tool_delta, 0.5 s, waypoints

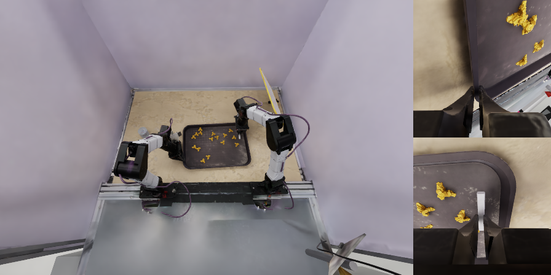R 212 928 512, 1 99 17, 100 -1 1, 8. L -143 939 336, 52 85 2, 85 -52 6, 8. Camera 962, 0 89 45, 100 0 0

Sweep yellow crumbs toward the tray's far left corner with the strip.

R502499500500500500492 L500500500500500500492
